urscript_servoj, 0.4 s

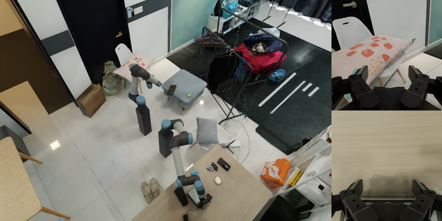R joints -300 -35 44 -127 -76 -23, -302 -1157 779, -3 -51 -86, -100 6 0, 84. L joints -172 -75 130 -32 38 -189, 389 633 700, 46 85 -25, 85 -50 -17, 70. Camera -817 -1176 2728, 39 45 -80, 75 -66 0
servoj([-5.2366, -0.6119, 0.7695, -2.2181, -1.3320, -0.4073]) # right
rq_move(2) # right
servoj([-3.0086, -1.3079, 2.2679, -0.5522, 0.6640, -3.2939]) # left
rq_move(45) # left

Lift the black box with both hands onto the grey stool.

servoj([-5.2427, -0.6517, 0.8018, -2.1440, -1.3551, -0.4370]) # right
rq_move(1) # right
rq_move(44) # left
